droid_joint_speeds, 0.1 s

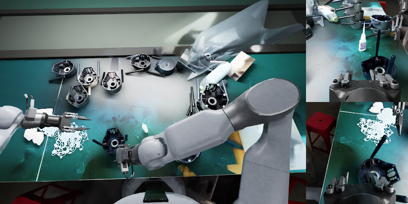R joints -139 -75 94 126 96 -27 15, 234 181 132, 5 61 -79, 99 5 10, 45. L joints 136 5 -83 -84 -56 -18 73, 385 320 153, 4 -82 -57, -100 -5 0, 44. Camera 186 4 867, 40 -1 -92, -3 -100 0

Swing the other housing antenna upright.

done
